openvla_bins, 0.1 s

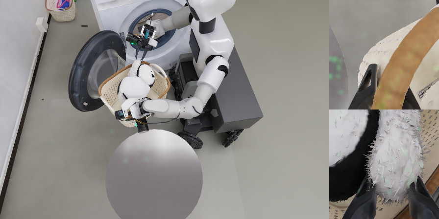R -122 -218 906, -34 93 12, -92 -30 -24, 19. L -158 36 837, -62 30 73, -30 -94 14, 10. Camera 1438, 4 -42 -91

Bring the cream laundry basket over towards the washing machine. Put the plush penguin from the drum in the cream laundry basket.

127 132 129 134 124 129 0 127 127 130 132 125 128 0
